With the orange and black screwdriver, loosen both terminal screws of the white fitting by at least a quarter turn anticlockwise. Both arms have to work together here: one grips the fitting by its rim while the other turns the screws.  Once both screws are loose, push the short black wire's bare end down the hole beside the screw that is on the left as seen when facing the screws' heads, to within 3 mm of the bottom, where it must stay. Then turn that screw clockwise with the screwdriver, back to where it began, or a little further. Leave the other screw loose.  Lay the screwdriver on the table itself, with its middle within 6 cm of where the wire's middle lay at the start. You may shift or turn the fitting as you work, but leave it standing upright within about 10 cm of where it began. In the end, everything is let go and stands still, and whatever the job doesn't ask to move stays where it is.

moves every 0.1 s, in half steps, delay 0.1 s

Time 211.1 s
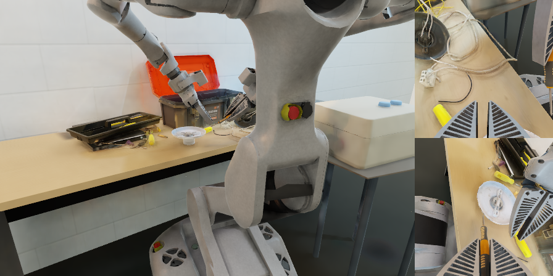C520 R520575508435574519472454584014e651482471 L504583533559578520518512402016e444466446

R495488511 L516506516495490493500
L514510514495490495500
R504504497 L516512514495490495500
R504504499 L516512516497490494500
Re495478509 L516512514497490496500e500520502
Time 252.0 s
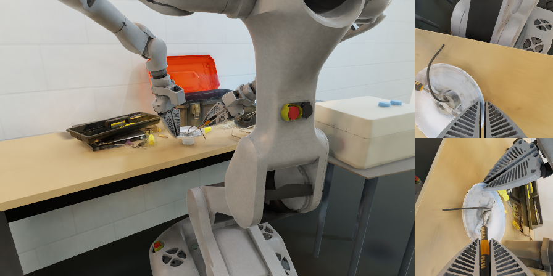C520 R498581520426561528454424545014e635487488 L469590508521597515435526429006e428458427

R502500502516492502490
R500502498512492500490
R499502496512492500490
R500502498516490502490
R500504498510494503490
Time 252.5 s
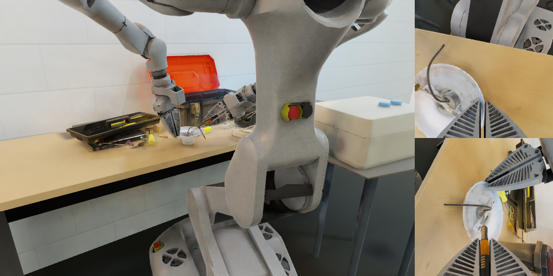C520 R498581520423556530453418532014e635487488 L469590508521597515435526429006e428458427

R498506498
R497506494
R497506494
R497504496
R499504496
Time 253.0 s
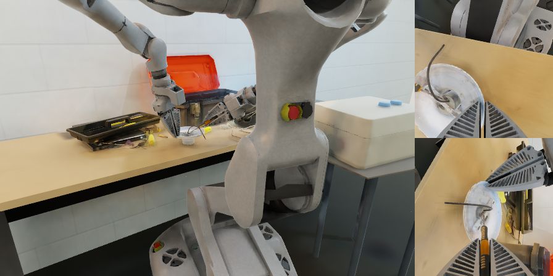C520 R497581521422555531453417530014e635487488 L469590508521597515435526429006e428458427

R500504498
R500504498
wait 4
R498500500
R496500501500498498490
R496500499
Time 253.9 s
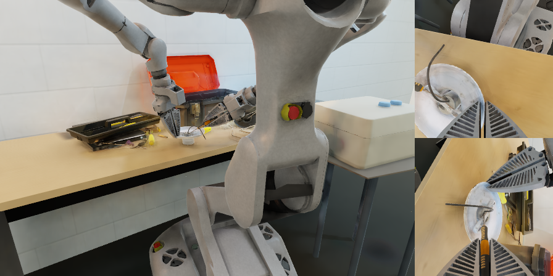C520 R497582520423555531453417530014e635487488 L469590508521597515435526429006e428458427

R495502497
R496500499
hold
R500502498
R500504498
